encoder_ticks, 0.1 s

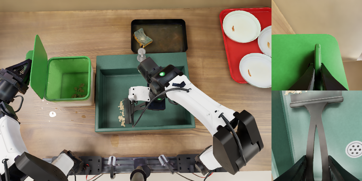R joints 36 96 70 -62 -8 -52, 230 -52 110, -6 14 -99, 100 -3 -6, 31. L joints 46 75 45 6 72 -56, 329 360 285, 88 -46 -11, 2 -20 98, 9. Camera 30 4 900, 31 1 -95, -2 -100 -1
2454,3138,2840,1347,1956,1462,31,2572,2899,2560,2113,2870,1416,9

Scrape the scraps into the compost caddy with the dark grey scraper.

2513,3200,2934,1346,1963,1542,0,2572,2899,2560,2113,2870,1416,0
